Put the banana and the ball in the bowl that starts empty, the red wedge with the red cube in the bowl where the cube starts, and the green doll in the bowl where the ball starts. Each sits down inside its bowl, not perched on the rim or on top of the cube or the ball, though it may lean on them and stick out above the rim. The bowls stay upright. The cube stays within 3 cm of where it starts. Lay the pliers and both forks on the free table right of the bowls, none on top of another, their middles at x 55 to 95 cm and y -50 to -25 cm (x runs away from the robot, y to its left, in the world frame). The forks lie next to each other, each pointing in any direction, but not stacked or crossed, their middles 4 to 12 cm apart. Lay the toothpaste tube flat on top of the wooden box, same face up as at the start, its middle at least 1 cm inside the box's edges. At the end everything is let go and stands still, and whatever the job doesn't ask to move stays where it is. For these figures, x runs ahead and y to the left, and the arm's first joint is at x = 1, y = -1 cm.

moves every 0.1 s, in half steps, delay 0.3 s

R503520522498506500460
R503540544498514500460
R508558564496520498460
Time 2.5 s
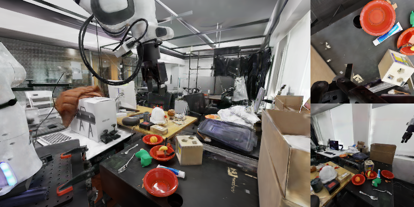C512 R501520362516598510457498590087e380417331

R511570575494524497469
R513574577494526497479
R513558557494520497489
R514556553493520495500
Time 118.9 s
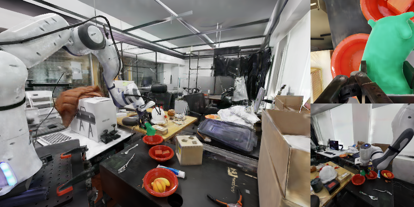C512 R489598475538592494429525434052e418463403

R511572557503496508490
R504570548503496508490
R499566542503498506490
R498562536503498506490
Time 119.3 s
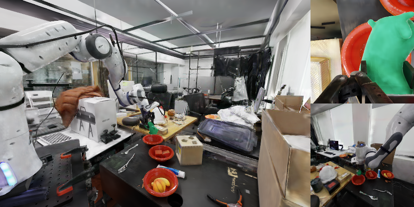C512 R494601485533595498431523431052e425471404

R496560531
R493556525
R490556521500498504490
R490556519
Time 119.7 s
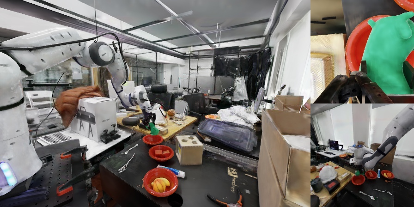C512 R495604489530595500431522431052e427477404

R488554518
R488552516
R488550514
R486550514500500504490
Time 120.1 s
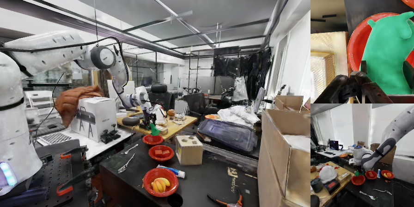C512 R496606491530596500432521430052e428480405

R485548512
R485546510
R483544508
R483544508
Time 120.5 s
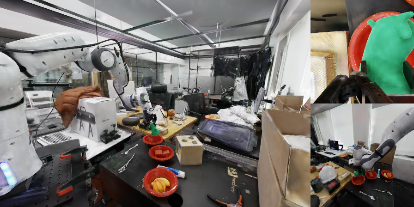C512 R497607492529596500432521430052e428482405

R485540508
R489528507
R495514507
R501502506
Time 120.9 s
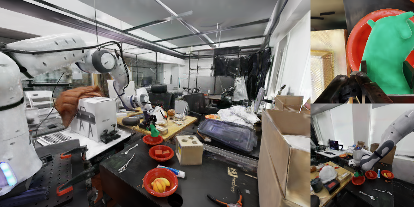C512 R496610492528596500431520430052e428485405

R506494503
R508492499
R505494495
R501498494
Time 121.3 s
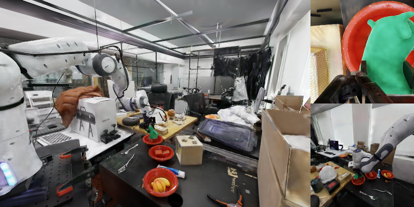C512 R494614493527596501431520430052e428488406

R498498496
R496498497
R496498497
R498498496
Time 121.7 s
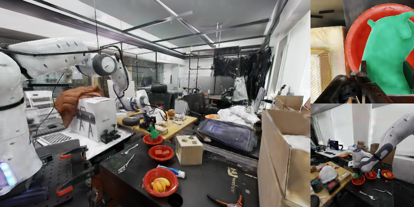C512 R495613494528596501432520430052e428488406

R498498496
R498498496
R498498496
R498498496
R498498496
R498498496
R498496498
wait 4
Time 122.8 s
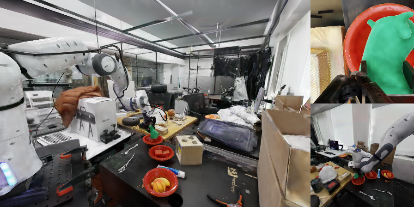C512 R495613493528596500432520430052e428487406

hold
hold
hold
R507516507
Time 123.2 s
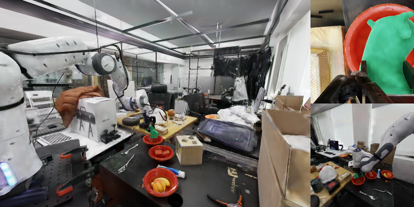C512 R495613493528596500432520430052e428487406

R512530513500504500490
R512532515
R514540514
R514544514
R514538514
R512536515
R512532515
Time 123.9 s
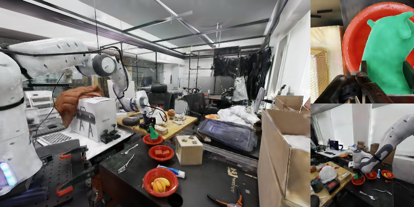C512 R495615493527596500431520430052e428489406

R512526515
R512524513
R512524513
R512522513
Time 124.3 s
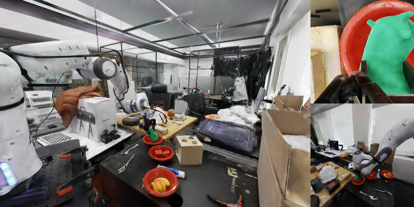C512 R495619493527596500431520430052e428492407

R511522511
R507520505
R504518502
R504516502
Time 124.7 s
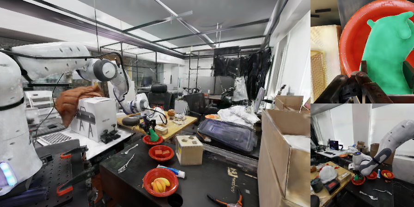C512 R495620494527596501431520430052e428494407

R504514503
R504514503
R504514503
R504514503
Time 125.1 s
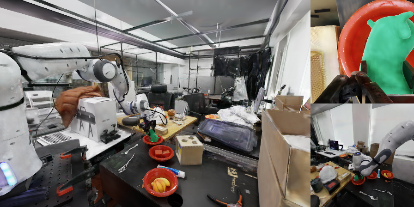C512 R495621493527596500431520431052e428495407

R502514504
R505512505
R505508507
R505504509
R505500507
R504500503
R502498502
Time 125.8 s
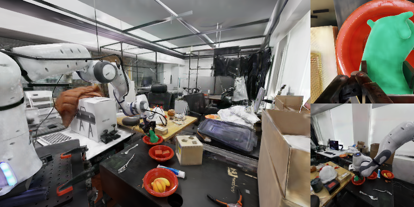C512 R495623493527596500430520431052e428496407

hold
hold
R500500496
R499500494
